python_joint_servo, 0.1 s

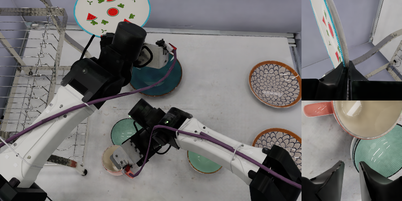R joints 54 108 84 -47 -23 -77, 221 55 95, -14 47 -87, 73 64 23, 26. L joints -37 99 107 -42 -32 69, 434 132 360, 88 1 -47, -47 -3 -88, 3. Camera -9 25 908, 43 0 -90, 3 -100 1
right.servo_j([0.937, 1.885, 1.458, -0.824, -0.409, -1.343])
right.gripper.move(0.026)
left.servo_j([-0.638, 1.720, 1.865, -0.731, -0.557, 1.211])
left.gripper.move(0.003)

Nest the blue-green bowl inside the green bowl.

right.servo_j([0.934, 1.922, 1.463, -0.795, -0.420, -1.342])
left.gripper.move(0.000)
